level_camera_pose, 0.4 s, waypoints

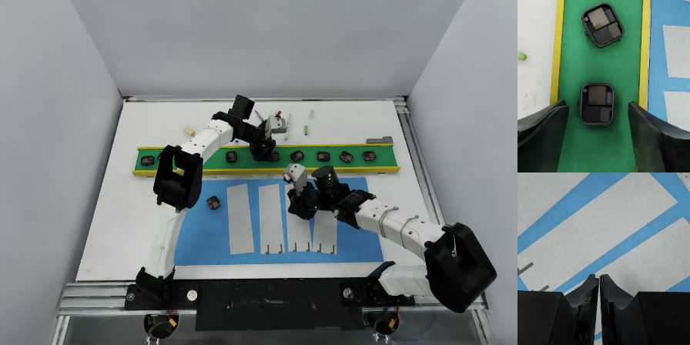R 93 870 398, -67 66 34, 55 13 82, 0. L 39 886 619, 80 60 3, 6 -3 -100, 59. Camera 962, -1 86 52, 100 1 0
R523718350433566534555513582000 L510722405580560503506497400059

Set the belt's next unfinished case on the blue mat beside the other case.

R523717350433566533554514583000 L511721405581559501503498400058
